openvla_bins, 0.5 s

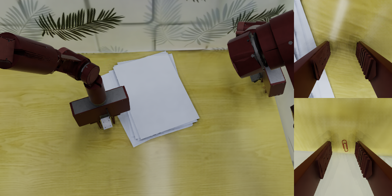R 419 -46 1002, 29 41 86, -11 -88 46, 35. L -134 79 940, 0 46 89, -94 30 -16, 37. Camera 893, 0 -46 -89

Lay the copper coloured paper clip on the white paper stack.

131 128 129 130 128 129 75 128 127 129 128 128 129 102
